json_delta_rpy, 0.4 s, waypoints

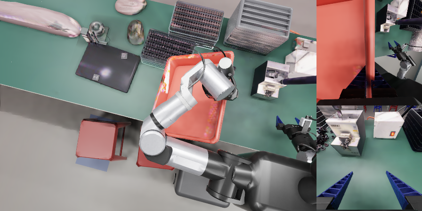R 331 -216 85, 78 13 -61, 15 -99 -1, 103. L 283 236 365, 13 -43 -89, 3 -90 44, 12. Camera 59 473 1166, 15 4 -99, 24 -97 0

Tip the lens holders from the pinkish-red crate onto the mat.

{"left": {"position": {"x": -20.8, "y": 27.3, "z": -41.4}, "rotation": {"roll": 9.3, "pitch": 1.3, "yaw": -0.1}, "grip": 0.00}}
